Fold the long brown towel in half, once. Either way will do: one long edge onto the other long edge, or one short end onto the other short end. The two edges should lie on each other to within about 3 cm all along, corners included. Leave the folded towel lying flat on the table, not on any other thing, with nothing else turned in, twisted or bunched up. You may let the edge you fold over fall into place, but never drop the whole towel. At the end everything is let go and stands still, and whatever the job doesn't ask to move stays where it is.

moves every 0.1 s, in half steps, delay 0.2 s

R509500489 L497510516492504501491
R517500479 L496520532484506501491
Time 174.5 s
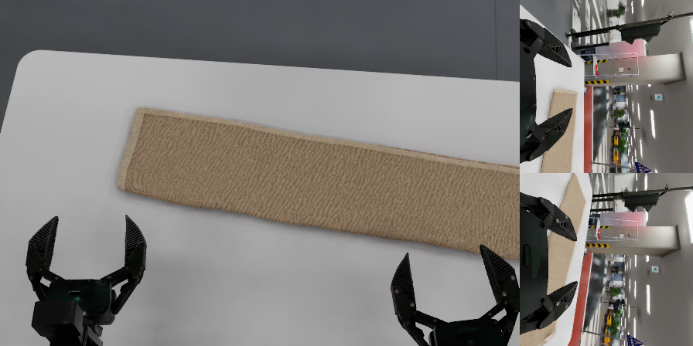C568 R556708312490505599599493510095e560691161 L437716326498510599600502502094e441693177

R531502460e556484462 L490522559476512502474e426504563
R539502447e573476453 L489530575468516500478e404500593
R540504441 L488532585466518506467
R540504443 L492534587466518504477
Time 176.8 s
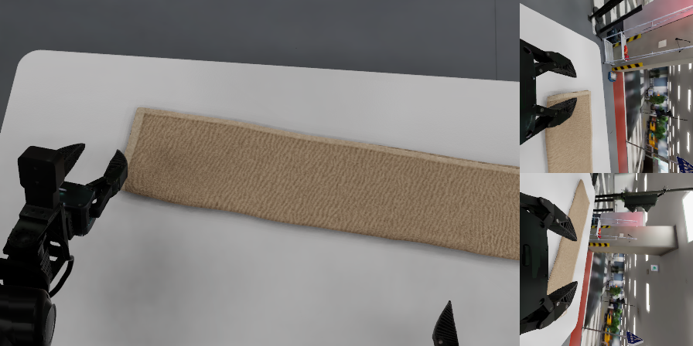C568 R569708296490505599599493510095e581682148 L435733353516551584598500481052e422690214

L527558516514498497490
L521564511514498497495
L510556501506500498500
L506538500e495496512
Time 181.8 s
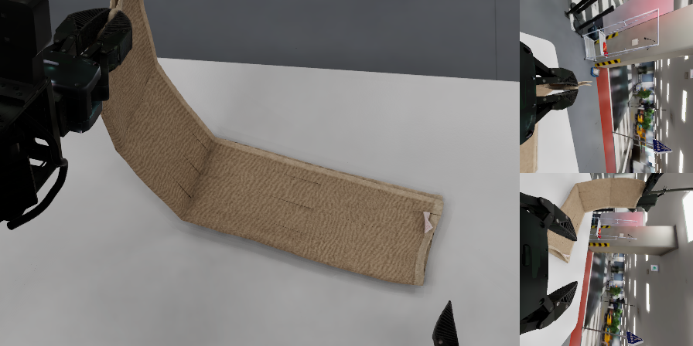C568 R569708296490505599599493510095e581682148 L459652358521543588597501477009e424670252

L638496469509502515491e565506514
L638506469509502517491
L640524467509504519491
L636536467509504521491e544506501
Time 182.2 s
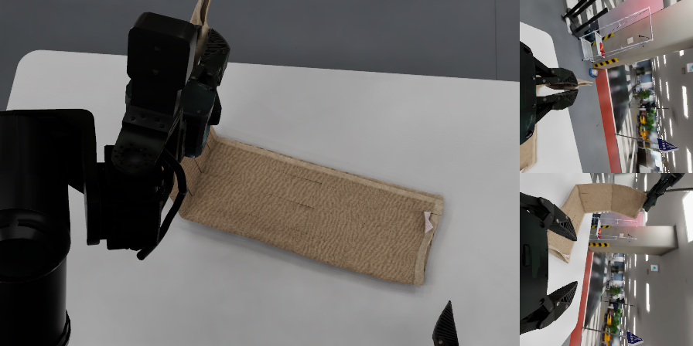C568 R569708296490505599599493510095e581682148 L484653352516542589597511478009e438672256

L628552465508504524491e530502500
L620564470508502526491
L616576472508502526491
L616586468506504526491
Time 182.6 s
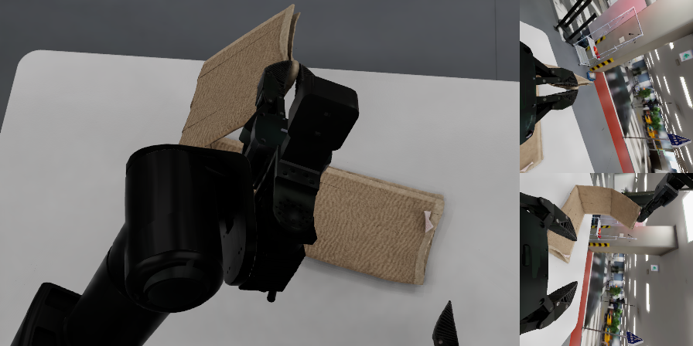C568 R569708296490505599599493510095e581682148 L511664346508538592593531480009e449674255

L608598471504504528491e546494501
L600604473504504530491e552492501
L577592481506502528491
L565582484505502522491
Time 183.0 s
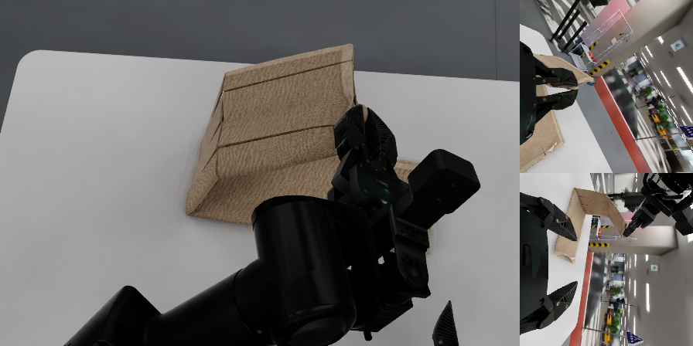C568 R569708296490505599599493510095e581682148 L530680341502536593586547480009e458674254

L546554491505500516491
L532534498507500512491
L515504509508500505491
L505490510
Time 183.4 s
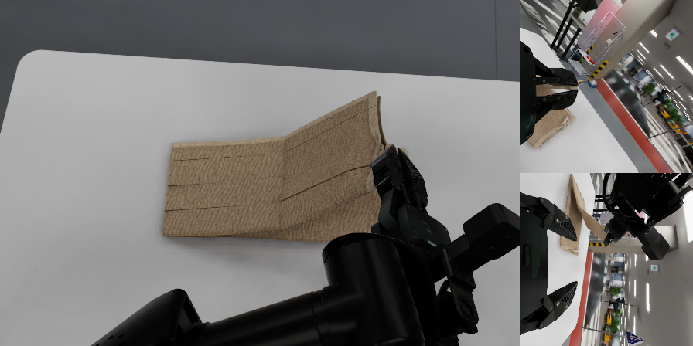C568 R569708296490505599599493510095e581682148 L541698337498535594577560479009e466672255

L501484508
L500484506
L500484506
L500488504
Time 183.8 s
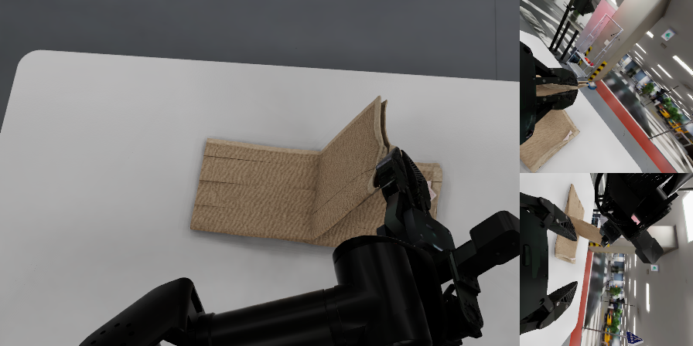C568 R569708296490505599599493510095e581682148 L542699337498533594576562480009e466670257

L500492502
L500496502
hold
hold
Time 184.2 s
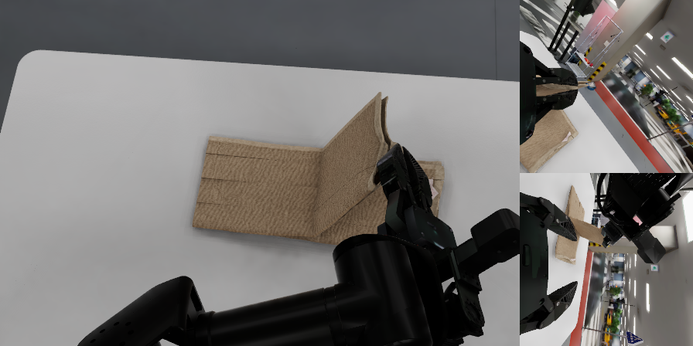C568 R569708296490505599599493510095e581682148 L542698338498532595576562481009e466669257

L500498500500500500540
L500498500500500500540
L489492493498500494540
L477488484497502490540
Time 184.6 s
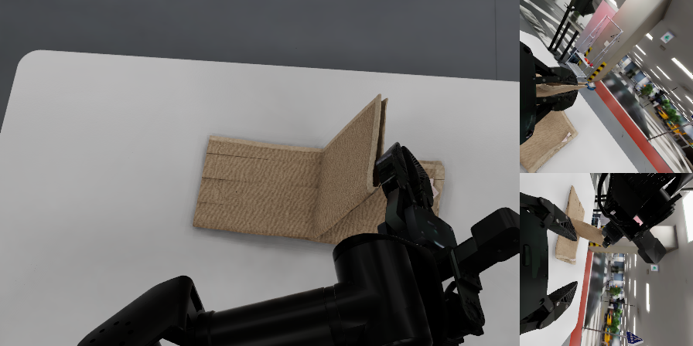C568 R569708296490505599599493510095e581682148 L542697338498532595576562481021e465669257

L434480476497506478540
L400476471494508466540
L374476480493508462528
L377478482493510460516
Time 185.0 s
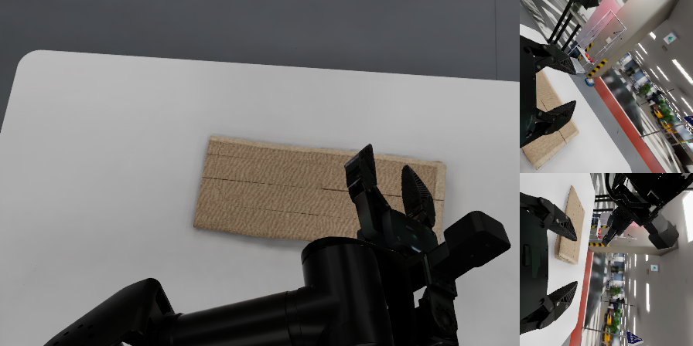C568 R569708296490505599599493510095e581682148 L534694334504534594583552478072e453672256

L373484488495510462506e329504423
L371488491495508462500e335488405
L367494491491508462500
L365494495492508464500
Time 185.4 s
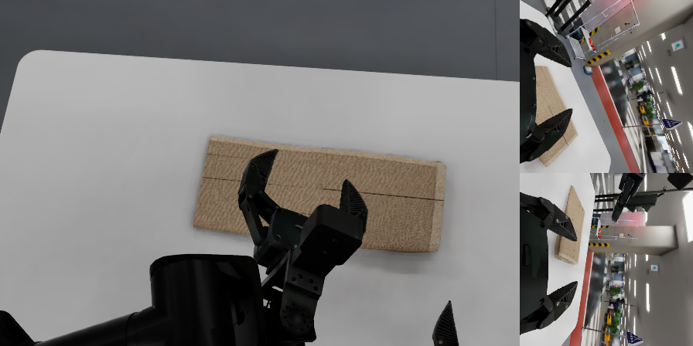C568 R569708296490505599599493510095e581682148 L508688332523533591592522468095e415671244

L392496499496504474500
L422504497497502482500
L464508494495502490500
L484508497
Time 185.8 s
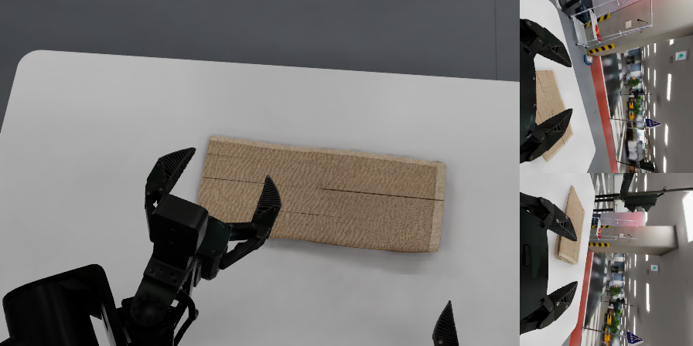C568 R569708296490505599599493510095e581682148 L487686331535530589593501463095e393662229

L500504498
L502504498
hold
hold
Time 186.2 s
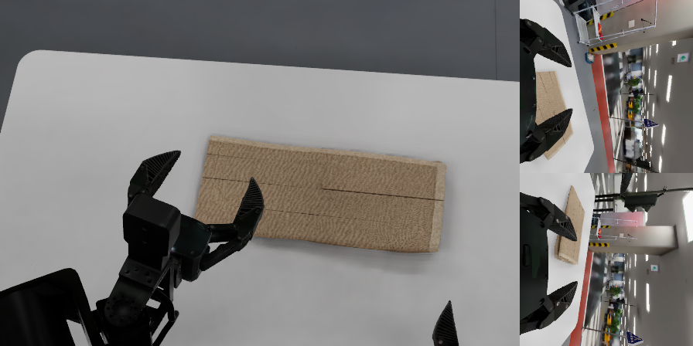C568 R569708296490505599599493510095e581682148 L485687331535531589593500464095e390659227

hold
hold
hold
hold
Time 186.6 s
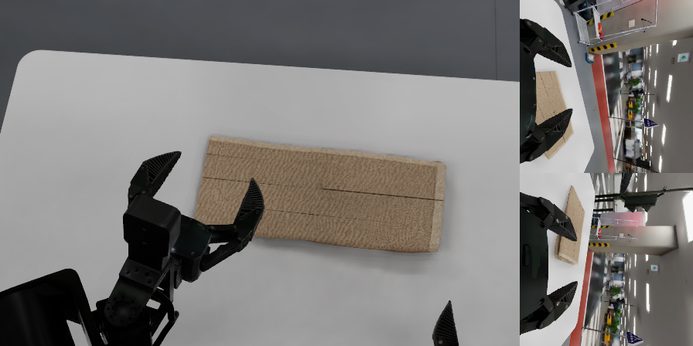C568 R569708296490505599599493510095e581682148 L485687331535531588593500463095e390659227

hold
hold
hold
hold
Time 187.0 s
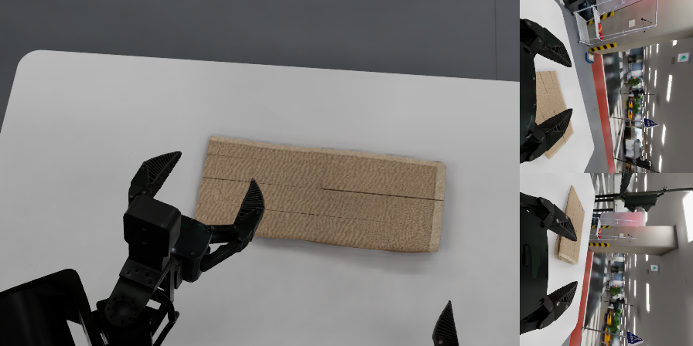C568 R569708296490505599599493510095e581682148 L485687331535531588593500463095e390659227

hold
hold
hold
hold
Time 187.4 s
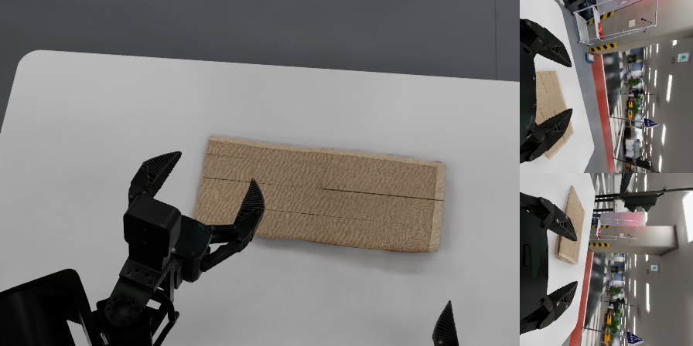C568 R569708296490505599599493510095e581682148 L485687331535531588593500463095e390659227

done
